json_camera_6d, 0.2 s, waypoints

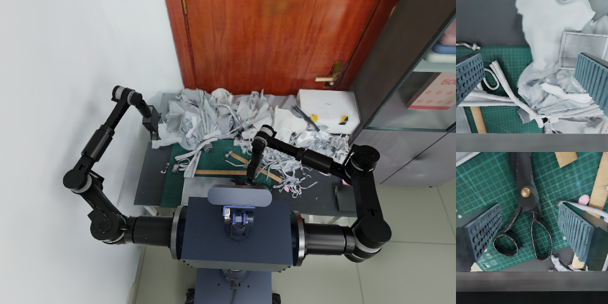R 129 142 1376, 1 49 87, 46 -77 43, 57. L -361 -112 1381, 2 29 96, 5 -96 29, 82. Camera 1360, -1 -49 -87
{"right": {"position": [0.129, 0.142, 1.376], "rotation": [-0.886, -0.400, 0.235, 0.464, -0.774, 0.431], "gripper": 0.057}, "left": {"position": [-0.361, -0.112, 1.381], "rotation": [-0.999, -0.037, 0.036, 0.046, -0.956, 0.291], "gripper": 0.082}}

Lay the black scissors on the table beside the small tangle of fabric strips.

{"right": {"position": [0.112, 0.154, 1.400], "rotation": [-0.904, -0.367, 0.218, 0.427, -0.790, 0.440], "gripper": 0.056}, "left": {"position": [-0.361, -0.112, 1.381], "rotation": [-0.999, -0.038, 0.034, 0.047, -0.955, 0.291], "gripper": 0.084}}
